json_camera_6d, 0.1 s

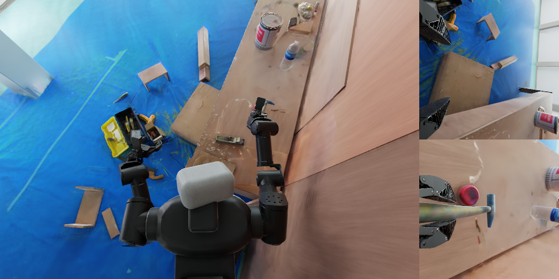R 342 -174 1308, 40 -29 87, 89 33 -30, 29. L -350 -10 1245, 23 -53 81, 96 24 -12, 92. Camera 1294, 0 -37 -93
{"right": {"position": [0.342, -0.174, 1.308], "rotation": [0.197, -0.898, -0.395, 0.894, 0.330, -0.305], "gripper": 0.029}, "left": {"position": [-0.350, -0.010, 1.245], "rotation": [0.131, -0.812, -0.568, 0.964, 0.239, -0.120], "gripper": 0.092}}

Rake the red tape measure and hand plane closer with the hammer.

{"right": {"position": [0.351, -0.192, 1.310], "rotation": [0.258, -0.882, -0.394, 0.894, 0.373, -0.248], "gripper": 0.000}, "left": {"position": [-0.350, -0.010, 1.245], "rotation": [0.131, -0.812, -0.568, 0.964, 0.239, -0.120], "gripper": 0.092}}
